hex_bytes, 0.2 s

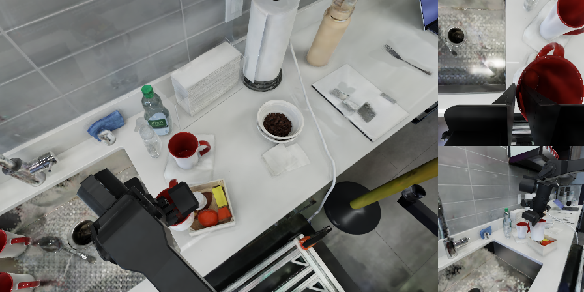R -135 550 91, -8 96 26, 83 -8 55, 7. Camera 750, 0 90 44, 100 0 0

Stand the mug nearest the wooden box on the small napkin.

813AD173B78D7ED997FFF
